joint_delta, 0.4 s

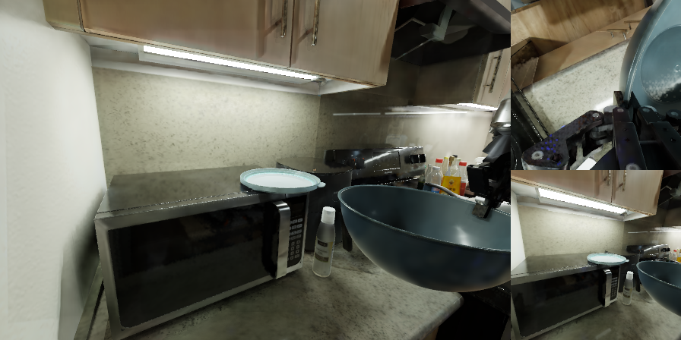R joints -10 -38 -15 -151 5 112 -3, 323 -104 284, 6 24 -97, 35 91 24, 6. Camera 180 481 440, 87 -43 -22, -44 -90 3

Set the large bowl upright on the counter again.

R546514493412519616459494
